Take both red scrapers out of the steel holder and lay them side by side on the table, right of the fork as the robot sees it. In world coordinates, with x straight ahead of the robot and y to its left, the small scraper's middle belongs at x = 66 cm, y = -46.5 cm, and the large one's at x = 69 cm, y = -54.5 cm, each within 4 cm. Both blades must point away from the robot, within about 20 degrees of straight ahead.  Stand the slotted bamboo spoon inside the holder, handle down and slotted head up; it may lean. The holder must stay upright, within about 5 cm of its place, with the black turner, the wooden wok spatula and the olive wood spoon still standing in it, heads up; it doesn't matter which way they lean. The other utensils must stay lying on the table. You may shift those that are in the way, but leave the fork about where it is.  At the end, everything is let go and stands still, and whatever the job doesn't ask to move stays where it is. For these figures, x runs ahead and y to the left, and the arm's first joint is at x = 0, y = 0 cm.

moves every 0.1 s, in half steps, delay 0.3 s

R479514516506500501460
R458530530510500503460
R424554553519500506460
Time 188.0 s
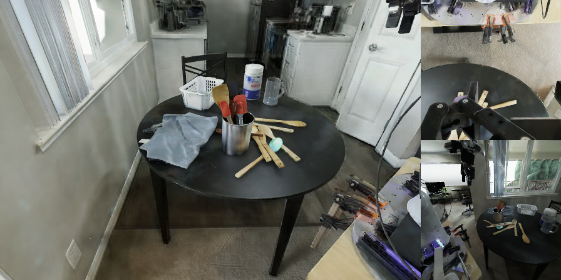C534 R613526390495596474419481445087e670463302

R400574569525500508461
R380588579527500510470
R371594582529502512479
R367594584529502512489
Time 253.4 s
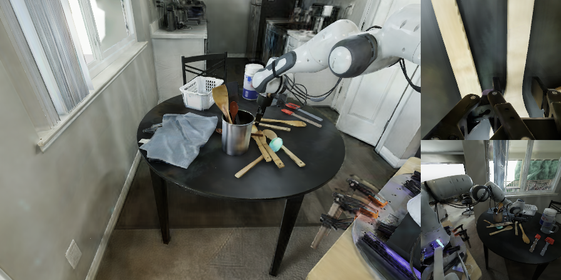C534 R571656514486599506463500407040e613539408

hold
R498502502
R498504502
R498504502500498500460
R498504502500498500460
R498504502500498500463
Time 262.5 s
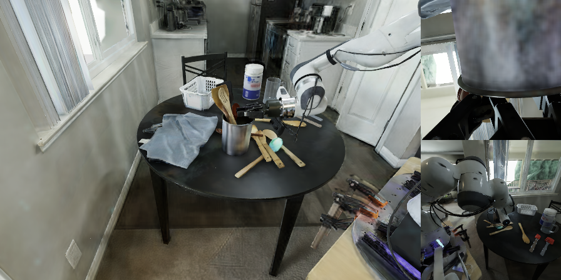C534 R535612463401511501498486401038e663520411

R500496498
hold
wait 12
R502500496
hold
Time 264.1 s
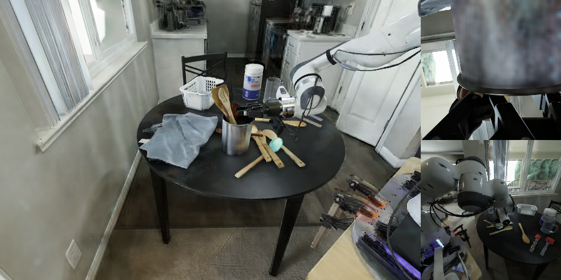C534 R535611463401510500498486401038e663520411

hold
R530494499
R560488501
R602464501
R636444498
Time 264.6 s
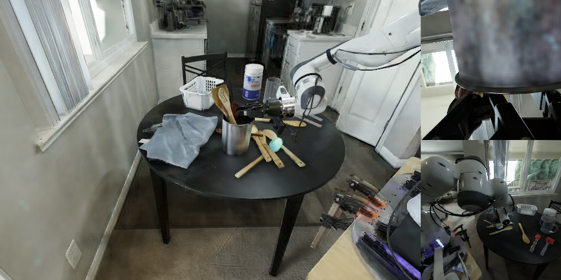C534 R535611462401510500498486401038e663520410

R640420494
R631406489
R597418484502494496500
R563432480502494496500
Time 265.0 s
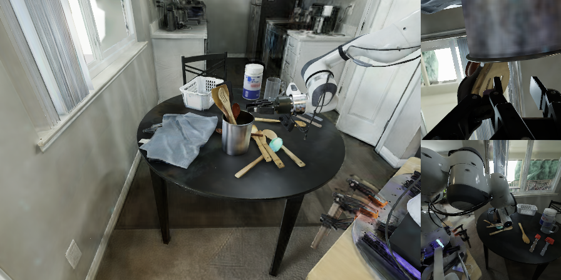C534 R548606464400510502497486401038e671514407

R526458480502494496500
R502476482502494498500
R493488487502494500500
R492492495
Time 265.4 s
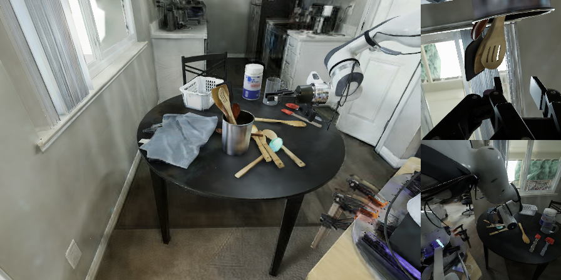C534 R565596465401510503496486401038e679502399

R492494501
R494494503
R494494505
R495496506
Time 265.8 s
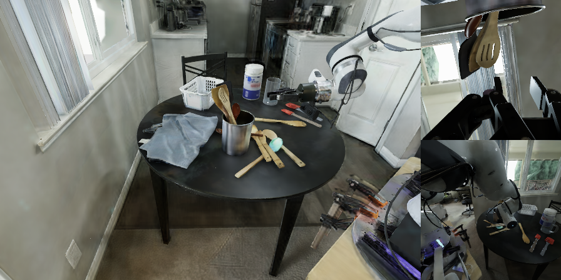C534 R566594462401511501497485401038e679498397

R497496508
R497498508
R499500506
R498502504
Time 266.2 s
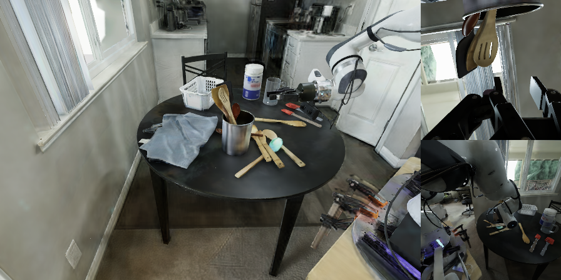C534 R565593461401511500498486401038e679498397

hold
hold
hold
hold
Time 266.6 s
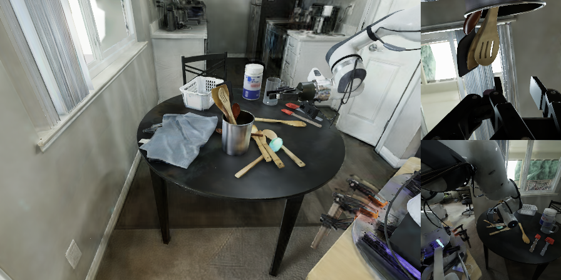C534 R565593462401511500498487401038e679499397

hold
hold
hold
hold
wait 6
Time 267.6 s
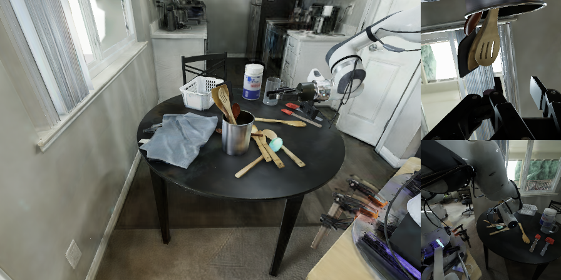C534 R565593462401510500498486401038e679499397

done
